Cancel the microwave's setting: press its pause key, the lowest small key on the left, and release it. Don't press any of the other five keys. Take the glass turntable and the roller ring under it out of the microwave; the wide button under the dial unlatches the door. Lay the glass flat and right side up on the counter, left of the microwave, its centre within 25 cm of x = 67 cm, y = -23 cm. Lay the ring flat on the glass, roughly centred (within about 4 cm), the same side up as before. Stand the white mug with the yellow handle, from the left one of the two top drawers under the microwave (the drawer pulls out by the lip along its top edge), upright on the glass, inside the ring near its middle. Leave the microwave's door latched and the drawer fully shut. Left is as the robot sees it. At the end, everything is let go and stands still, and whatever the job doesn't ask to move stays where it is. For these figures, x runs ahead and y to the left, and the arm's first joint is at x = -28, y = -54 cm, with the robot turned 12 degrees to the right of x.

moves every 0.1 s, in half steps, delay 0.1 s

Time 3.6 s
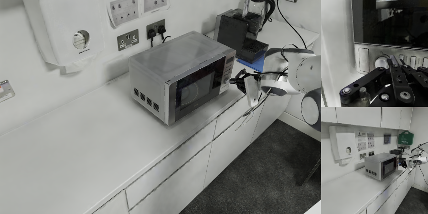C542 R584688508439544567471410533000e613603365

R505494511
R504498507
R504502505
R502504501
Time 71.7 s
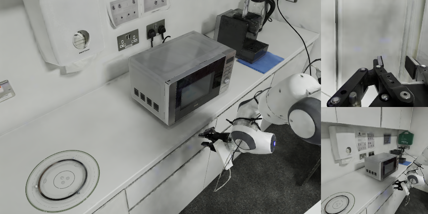C542 R546734452433553552457416532042e600602359

hold
hold
hold
hold
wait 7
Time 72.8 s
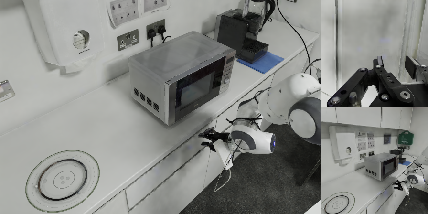C542 R546734452433554552457416532042e601602359

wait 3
R496504501
R493506504
R491508506
R488510509
R485514514
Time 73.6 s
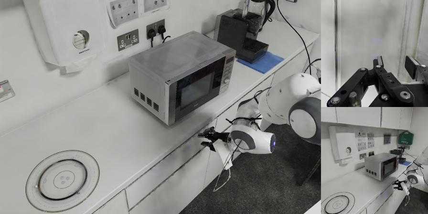C542 R546733452433553552458415532042e601602359

R485516514
R484522517
R484526517
R484526517
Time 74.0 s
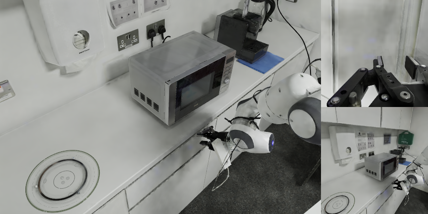C542 R544733453433553552458415532042e600603359

R484528517
R482528517
R483528515
R481528515
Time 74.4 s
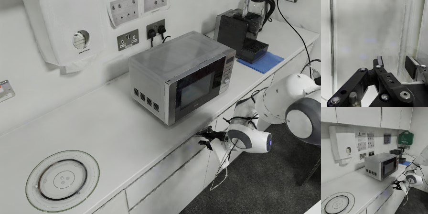C542 R543734454433553552458415532042e599604361

R481530515
R481528515
R481528515
R482530517
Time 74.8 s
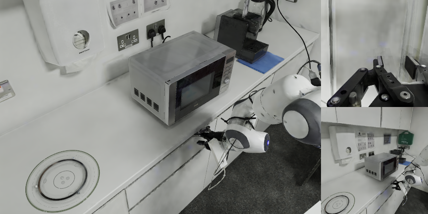C542 R541736455433553552458415532042e598605362

R483528515
R483528515
R481530515
R483528515
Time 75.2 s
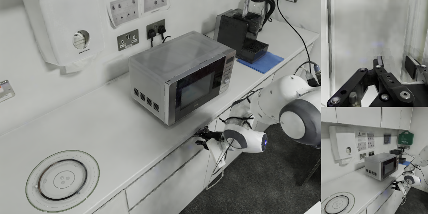C542 R540737456433553552458415532042e597607363

R481530515
R481530515
R483528515
R480526518
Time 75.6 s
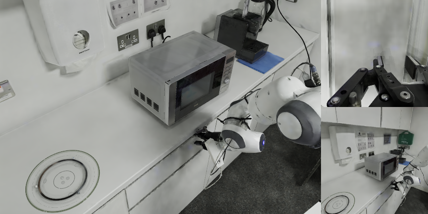C542 R539739457433553552458415533042e596608364

R500500500
R500500500
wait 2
R500506500
R500512500
R502518499
R502524499
R507524494
R511526489501498502500
R523524477498498499500
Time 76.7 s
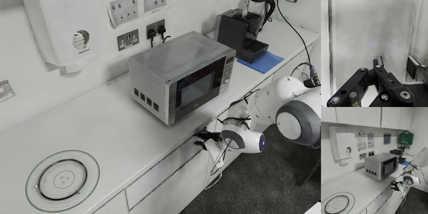C542 R539739457434553552458415533042e596609364

R534524466494498493500
R552522448487498489500
R570520431479500483500
R589518407466504490500
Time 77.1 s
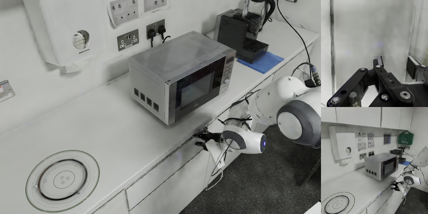C542 R540739456434554552457416533042e597607363

R601518390454508500500
R608516379447510510500
R610516373444512515500
R612514370445512513500
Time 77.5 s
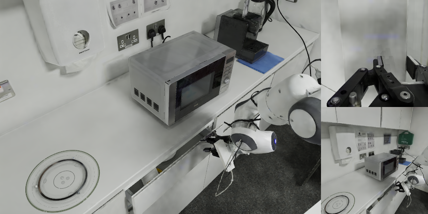C542 R550739445435562544459423549042e601602359

R612514370449512510500
R614516370456508499500
R614516370461504492500
R616516371467500484500
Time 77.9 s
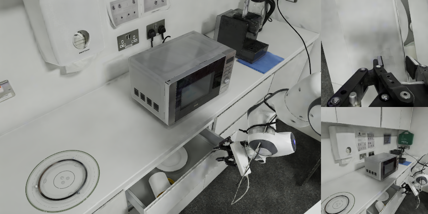C542 R563738431434567534464432565042e609595352

R616516371471496479500
R607516382475496478500
R595514393480496481500
R581512408484498488500
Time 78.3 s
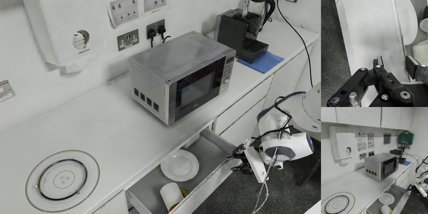C542 R576738417439575526458442569042e614590344

R567512420488500493500
R548512439488500495500
R532512456491500496500
R521512470491498496500
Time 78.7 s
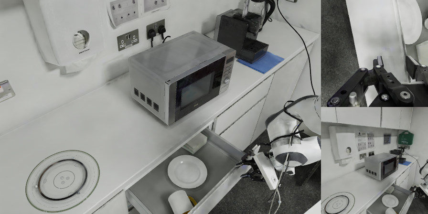C542 R584737409442578524456445571042e616588338

R514512475491498498500
R511512478491498498500
R511512478491498498500
R511512478492500500500
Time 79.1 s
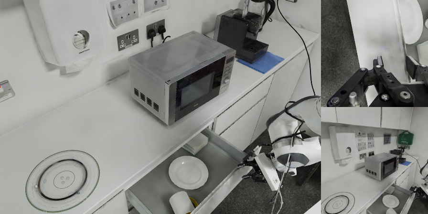C542 R585737409442578524455445571042e617587338

R509512479492500500500
R509512479492500500500
R507486486492500500500
R504460493492500500500
R498442494492492494540
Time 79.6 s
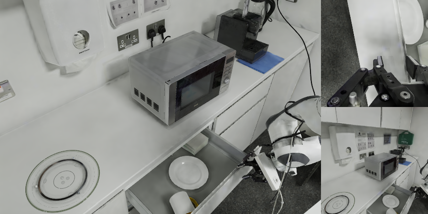C542 R585737408443579522455447571042e617587337

R489430497495484491540
R475432492496468485540
R462442483494456479534
R456454475491448474526
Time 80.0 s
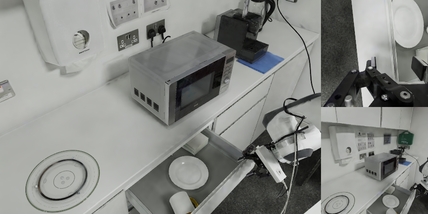C542 R585730408446583514444451567065e619585330

R451462472490444470518
R450464474490442470509
R450466476488442470500
R452468476488442470500
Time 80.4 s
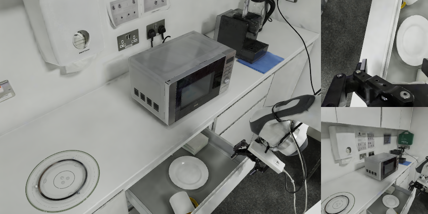C542 R579724405459591498419464547087e620584324

R456468477486442471500
R456470477485440469500
R459470478485440467500
R455476479489442466500
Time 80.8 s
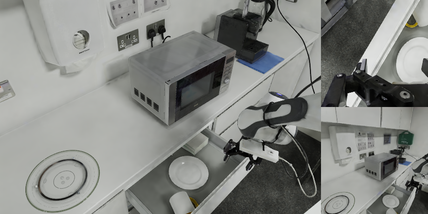C542 R573719402476596484404479519087e618584323

R451482480491446467500
R438496477497452472500
R429506476501456475500
R414520472511462480500
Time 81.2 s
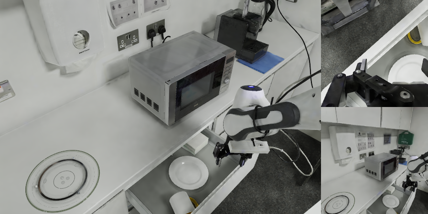C542 R565715398494598481401493491087e616584324

R402528468517468487500
R385540467528474495500
R374550464534478501500
R371558458536482505500
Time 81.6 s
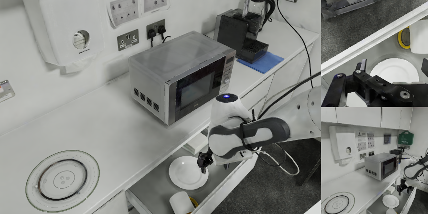C542 R549718394501600492404499474087e611585325

R369562453539484506500
R370564455538486508500
R368566455538486510500
R407568469525490508500
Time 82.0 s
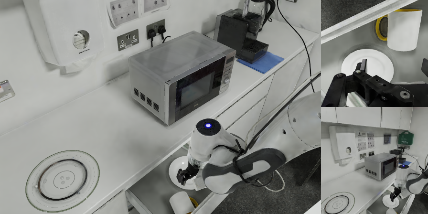C542 R529724387496599515407502464087e605587327

R443570482511496503500
R476552504
R488534518
R493520519
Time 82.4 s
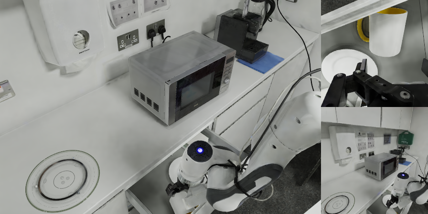C542 R520732382492597522408502460087e599589332

R493514514
R494512510
R496512507
R498512507
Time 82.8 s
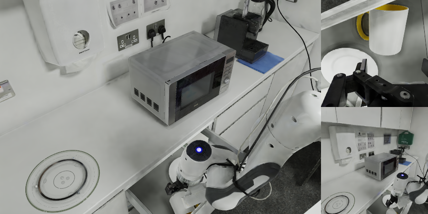C542 R520732384492597522408502461087e598590333

R499510504
R501506504
hold
hold
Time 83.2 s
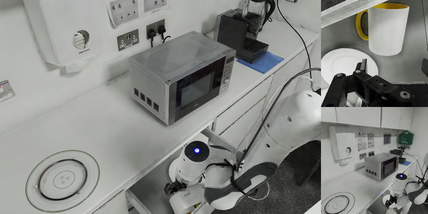C542 R519734384493597522408502461087e597591334

R504496499
R504496499
R504496499
R504496499
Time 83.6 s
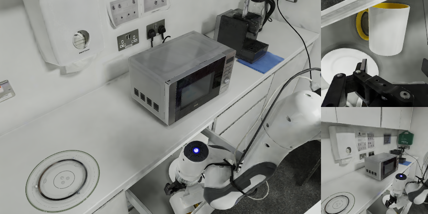C542 R519734385493597522408503461087e596591334

R502496499
R502496499
R502496499
R502496499
R502496499
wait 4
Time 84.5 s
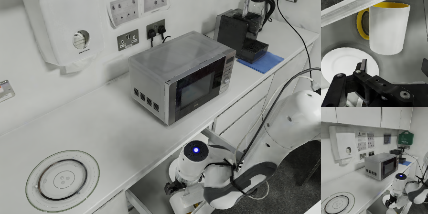C542 R519734385494597522408503461087e596591334

R501502498
R501502496
R506526490501502502500
R510552485
R510572483
R505586482
R498592486
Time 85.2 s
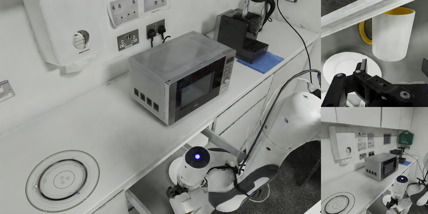C542 R522738383495597524408505462087e595592335

R495590489
R492588492
R489586497
R485576500
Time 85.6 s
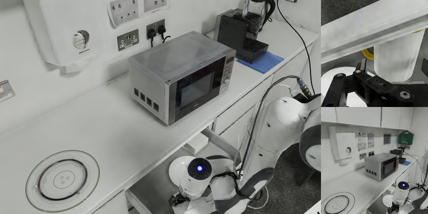C542 R524749380495597524407504462087e588597339

R484568500
R484560502
R486556504
R488544503
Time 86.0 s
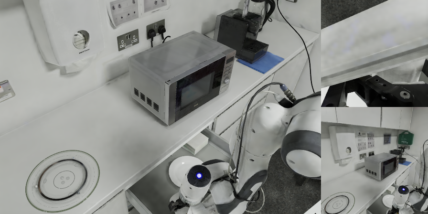C542 R524757379495597523407504463087e582601341

R489534505
R489524505
R489518505
R489514505
